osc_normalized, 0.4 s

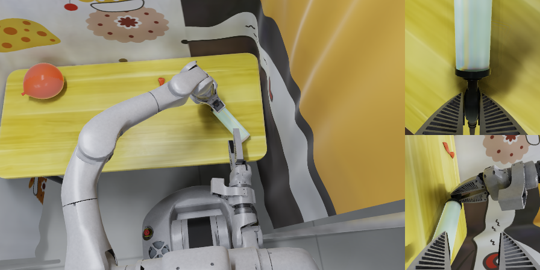R 403 -155 106, 99 -3 -14, 13 -14 98, 82. L 599 -89 30, 25 -13 -96, -53 81 -24, 24. Camera 67 -26 1231, 30 -2 -95, -11 -99 -1

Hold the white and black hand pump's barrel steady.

[0.000, 0.000, 0.000, 0.000, 0.000, 0.000, -0.37, 0.003, 0.000, 0.004, 0.001, 0.006, 0.008, 1.00]
